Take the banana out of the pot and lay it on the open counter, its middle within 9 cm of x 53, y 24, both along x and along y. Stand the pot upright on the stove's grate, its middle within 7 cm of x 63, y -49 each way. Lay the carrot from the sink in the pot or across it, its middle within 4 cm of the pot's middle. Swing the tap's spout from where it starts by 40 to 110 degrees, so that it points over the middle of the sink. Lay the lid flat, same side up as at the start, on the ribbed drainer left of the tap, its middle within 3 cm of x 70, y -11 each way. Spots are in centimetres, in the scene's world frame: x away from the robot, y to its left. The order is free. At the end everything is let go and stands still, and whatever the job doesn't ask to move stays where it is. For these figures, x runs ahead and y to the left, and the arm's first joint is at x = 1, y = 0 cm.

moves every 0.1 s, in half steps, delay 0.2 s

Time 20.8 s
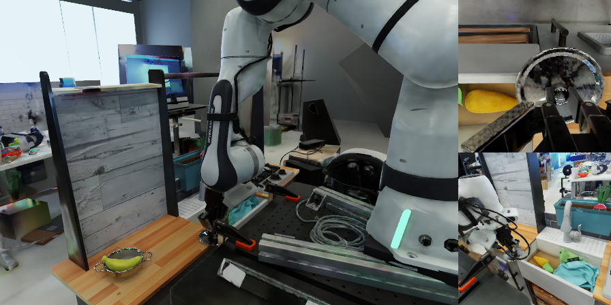C516 R487624439491599506443500418017e525460410

R504498498
R504498498
R504498498
R504498498
R504498498
R503498499
hold
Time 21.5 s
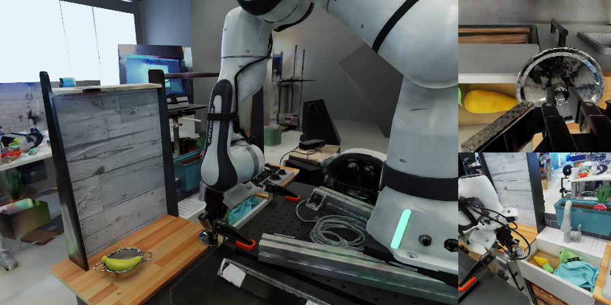C516 R487624439491599506444500417017e525460410

hold
hold
hold
hold
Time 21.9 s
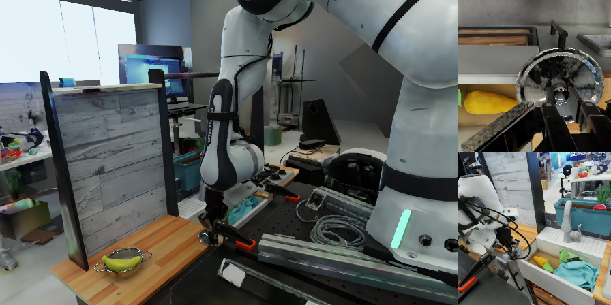C516 R487624439492600506444500417017e525460410

R500474500
R500448500
R500406504
R500370507
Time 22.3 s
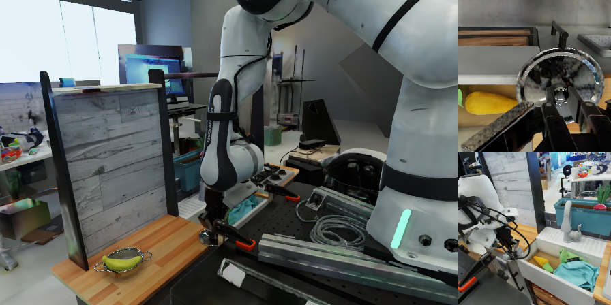C516 R487623439493600506444501417017e525458409

R507378532
R512400555
R517430570
R517464583
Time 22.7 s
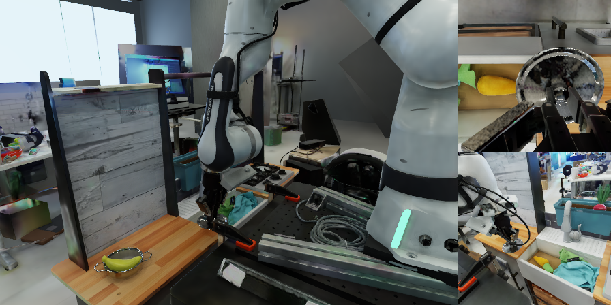C516 R486610442493600506443501418017e529449406

R513490593
R505504600500496504490
R496510576500494504490
R481520574500494504490
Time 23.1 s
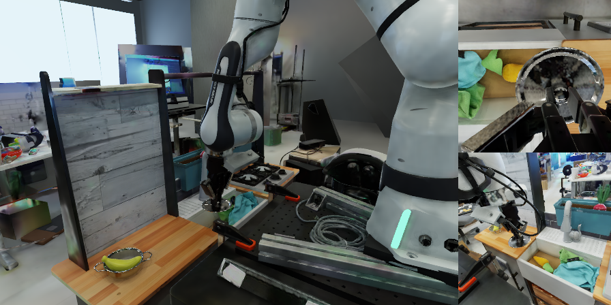C516 R489602454494600506442502419017e535444408

R464530574500494504490
R455534574499494506490
R444540578499496506490
R435546578499496506490
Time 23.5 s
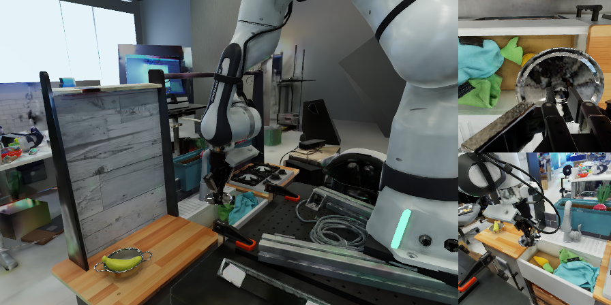C516 R490603464494600507442502419017e537446413

R435546569499496506490
R425550563499496506490
R419554562500496504490
R423550553500496504490
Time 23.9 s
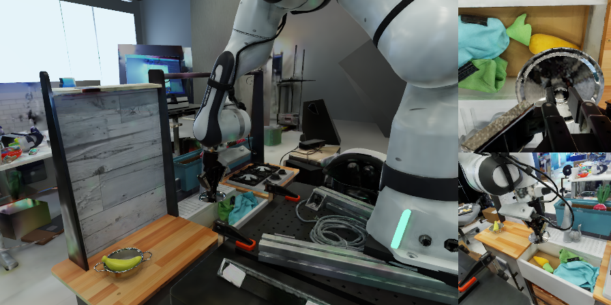C516 R483606474494600506442502419017e535453417

R422554552501496505490
R424554548501496505490
R438548540
R444548537
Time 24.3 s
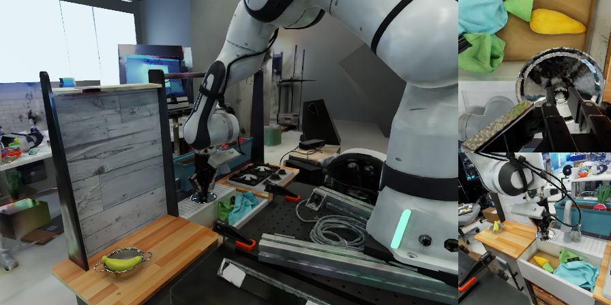C516 R474611481494600506443501418017e532462419

R451546534
R454544531
R463536525
R467536521
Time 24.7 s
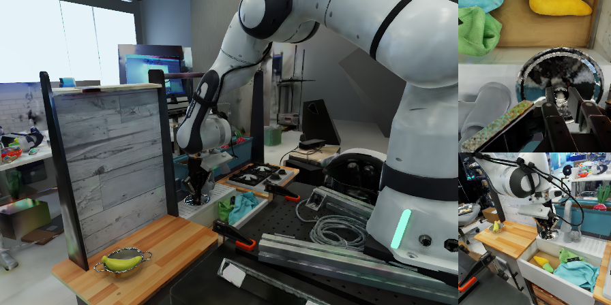C516 R468615485494600506444501417017e529470420

R472536516
R475534516
R476534514
R480534511
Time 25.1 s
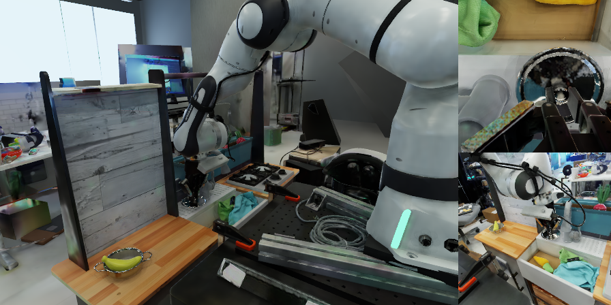C516 R465618487493600506444501417017e528475421

R483536509
R486534508
R487528506
R487522506
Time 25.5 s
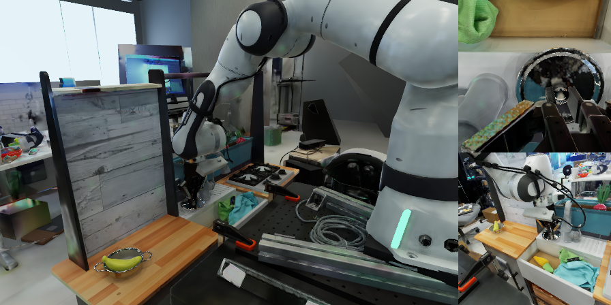C516 R464620488493600506444501417017e528478421

R487518506
R488516505
R488514505
R491514504
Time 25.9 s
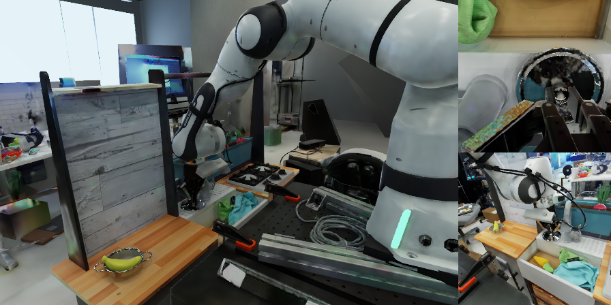C516 R464622488493600506444501417017e528480421

R492510502500502504517
R494506503498502503517
R498502503499502502517
R500498504499500502510
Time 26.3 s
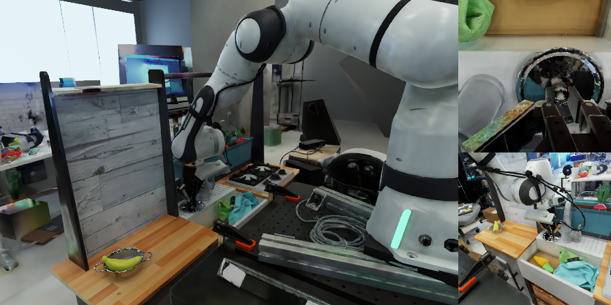C516 R463624488493600506444501417020e528482422

hold
hold
hold
hold
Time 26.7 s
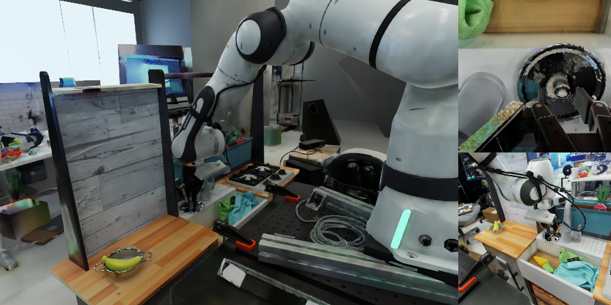C516 R462624489492599506443500418034e528482422

hold
hold
hold
hold
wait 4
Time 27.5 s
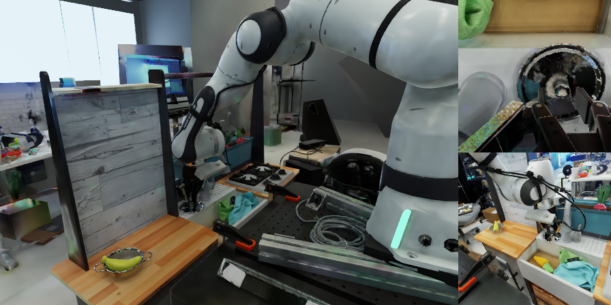C516 R462624489492599506444500417034e528482422

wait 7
R508474493
R517450487
R545428466
R571412449
R584416438
R590424432
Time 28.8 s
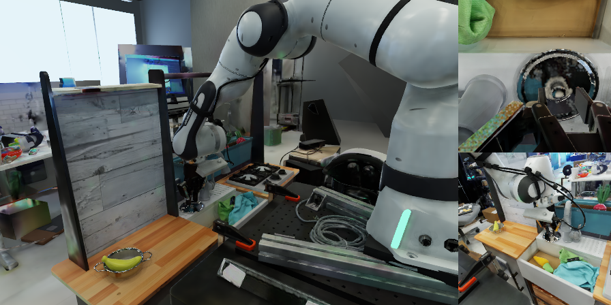C516 R465620487492600505444500417034e529476422

R586434430
R567448444
R547452435502498504509
R529454425504494505509
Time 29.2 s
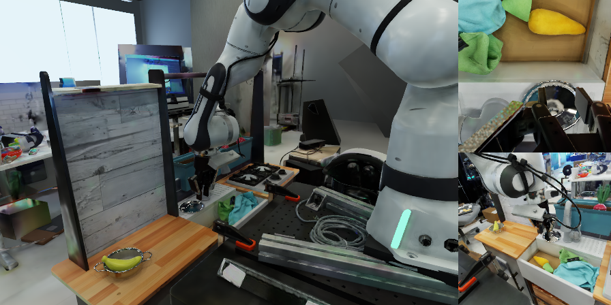C516 R477611478494600505444500417034e533461420

R522452413504492505507
R515460435504494505500
R494464434505490503500
R472470436506488501500
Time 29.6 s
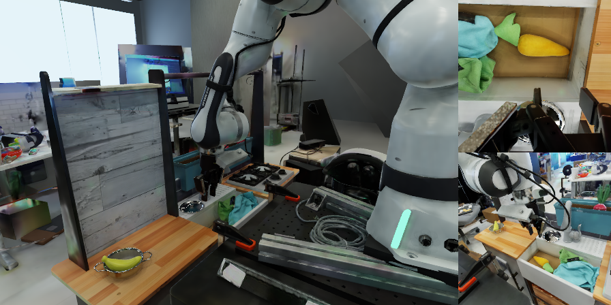C516 R482607468493600504446499416043e535453416

R457476427508484502500
R459480442508488502500
R457482443508488502500
R457482446508488502500
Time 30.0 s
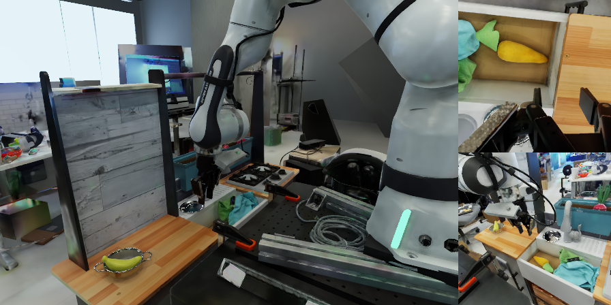C516 R479604456493600503453499412043e534448411

R452482443508488502500
R460484457508492502500
R457484455508492502500
R454484451508490502500
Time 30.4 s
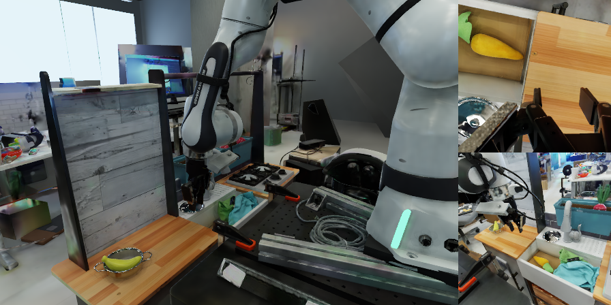C516 R472604445493600502461500408043e530447406

R448482442508488502500
R457484455508492502500
R456482452508492502500
R455484449508490502500
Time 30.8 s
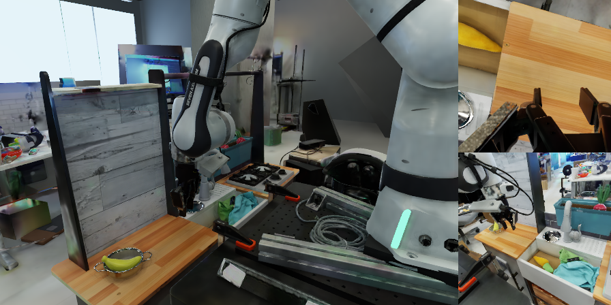C516 R466603435493600503468500405043e527447401

R450482442506488501500
R457484455506492501500
R453484453506492501500
R451484449506490501500
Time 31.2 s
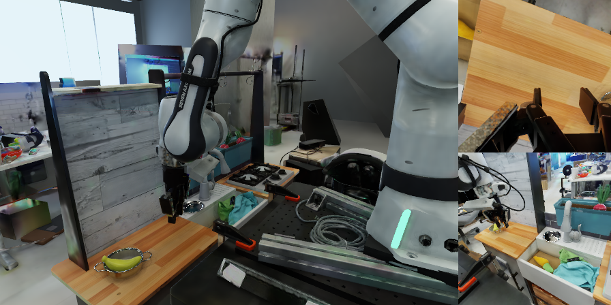C516 R460602425493600503476501403043e524446395

R443484442506488501500
R451486456504492500500
R447488456504492500500
R442490453505490499500
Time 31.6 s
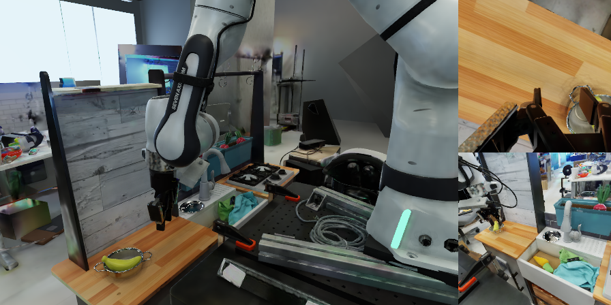C516 R454602415493600503483502401043e521446390

R435492449505486499500
R428500452505488499500
R428508461504490500500
R432516475504494500500
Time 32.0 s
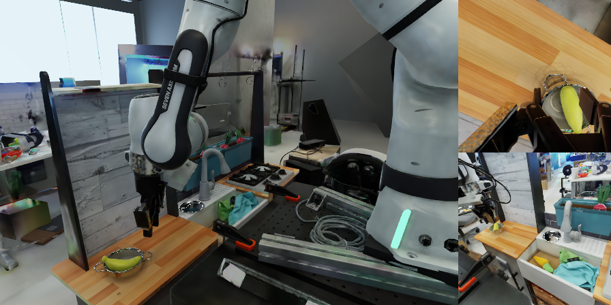C516 R447600406493600503491503400043e519446385

R444520489
R449522496504498500500
R452520500
R453518501504498500500
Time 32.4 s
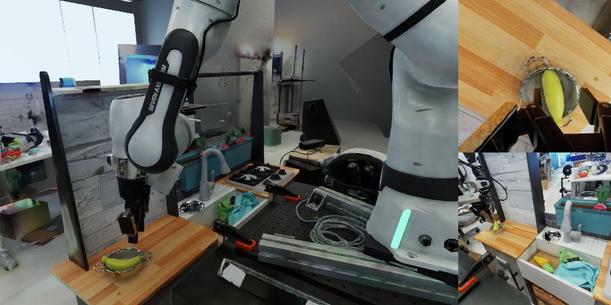C516 R441600400493600503497503400043e517448382

R456516500
R459516499
R465514501
R465514501503500502500
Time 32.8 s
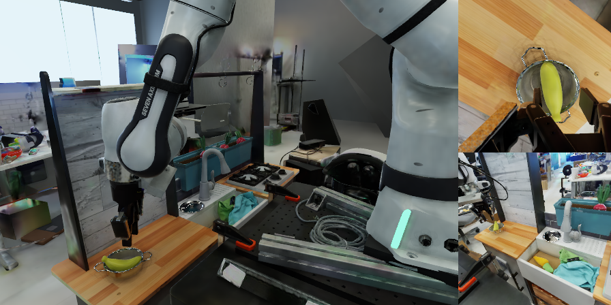C516 R437602399494600504499504400043e515451382

R465514501
R468512500502500501500
R472512500
R474510501
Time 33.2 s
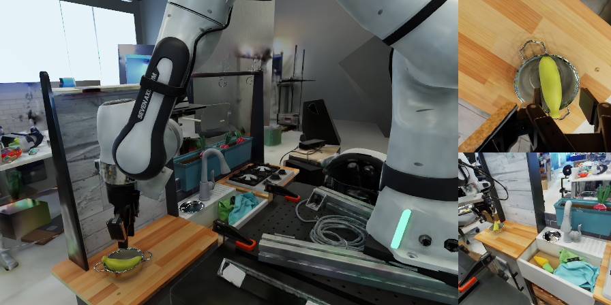C516 R435603399493600504500504400043e514453381

R477508500
R478508501
R479506500
R484506500
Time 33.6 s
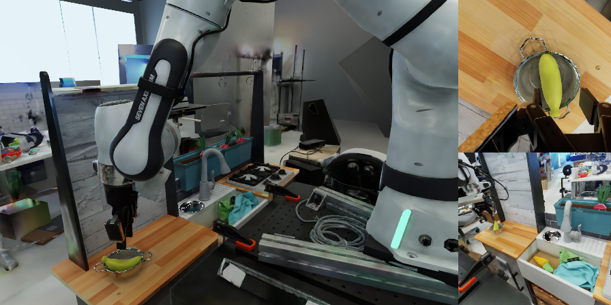C516 R434603399494600504501504400043e514454381

R488506500
R493504500
hold
hold
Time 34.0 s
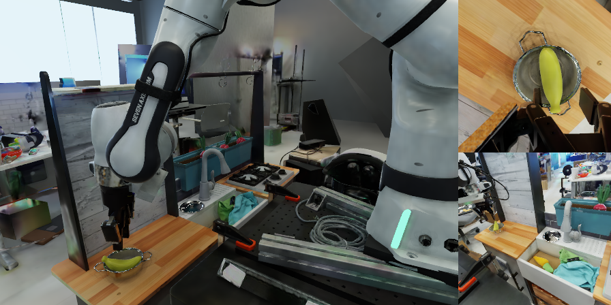C516 R432604398493600504501504400043e513455381

hold
R503498502
R503498502
R503498502
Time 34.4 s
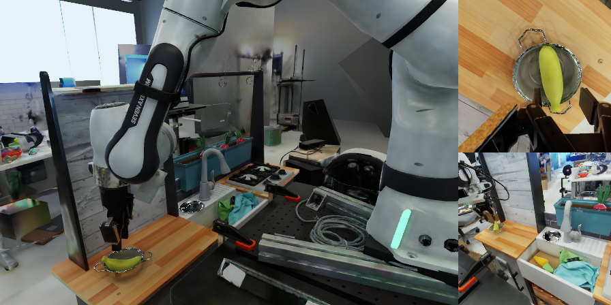C516 R431604399493600505500505400043e513456381

R503498502
R503498502
R503498502
R504498500
R503498499
R503498499
R503498499
R502508501503492499500
R499520502503484499500
R498532503503476499500
R494544503501472498500
R487552506500474500500
R482554508499478502500
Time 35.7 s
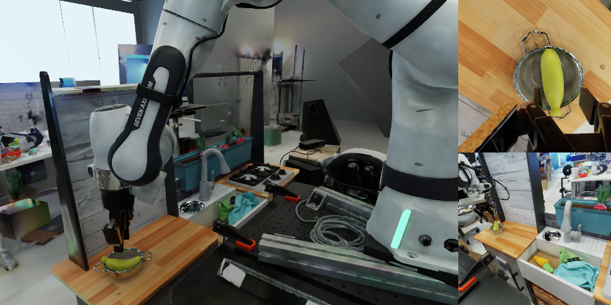C516 R432606399494600506507506400043e512457381

R479558509498486503500
R478556510497490505500
R476550509497494505500
R475544507498494508500
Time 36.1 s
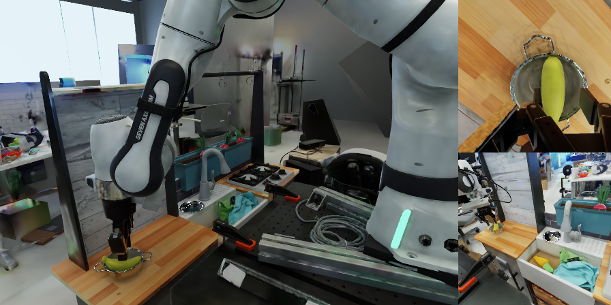C516 R433612399496600506515507401043e510461382

R474538506498496508500
R476534505498496508500
R476532505498496508500
R478528506498496508500
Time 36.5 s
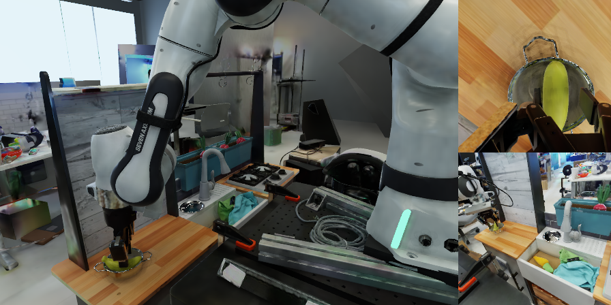C516 R433617399496600506516507402043e509466382

R478526506498496508500
R478528506498496508500
R480524507498496508500
R481520505498496508500
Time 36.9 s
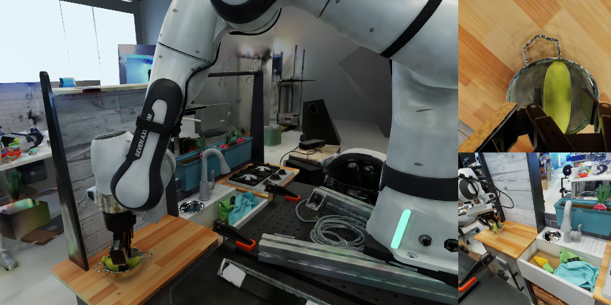C516 R432620399496600506516507402043e508468382

R481516505498496508500
R483512506496496507500
R483512506496496507500
R484510504497496505500
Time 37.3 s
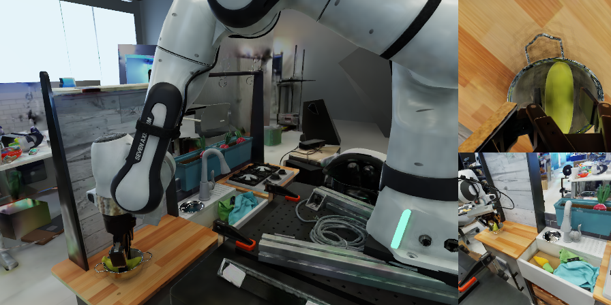C516 R432621400496600506516507402043e508470383

R486510501497498505460
R489508496497498505460
R492506493498500503460
R496502495499500502469
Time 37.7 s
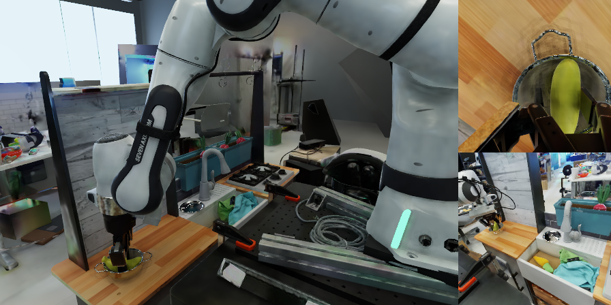C516 R430622401494600506518507402035e508471384

R499498497500500500475
R501500498500500500475
R503500499500500500475
hold
